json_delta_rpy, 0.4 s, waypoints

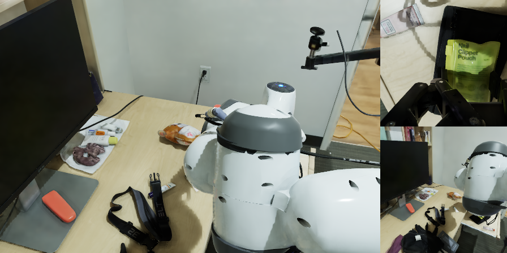R 338 -349 -25, -3 2 -100, 98 -21 -3, 52. Camera 284 386 779, 29 -71 -64, -92 -38 0

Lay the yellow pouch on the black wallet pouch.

{"arm": {"position": {"x": 2.9, "y": -5.5, "z": -1.1}, "rotation": {"roll": -1.4, "pitch": -1.0, "yaw": 0.0}, "grip": 0.82}}
